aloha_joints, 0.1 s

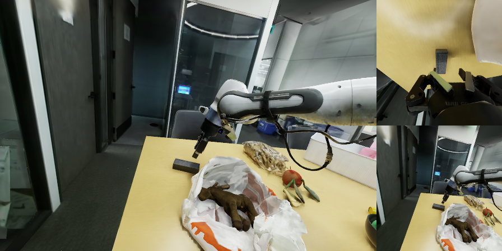R joints -4 50 44 -73 -24 124 -39, 692 375 106, 5 28 -96, -97 25 2, 74. Camera 97 518 444, 93 -14 -33, -9 -98 16
[-0.074, 0.873, 0.766, -1.279, -0.418, 2.156, -0.682, 0.84]

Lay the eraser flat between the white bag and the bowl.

[-0.025, 0.954, 0.746, -1.159, -0.441, 2.132, -0.735, 0.84]
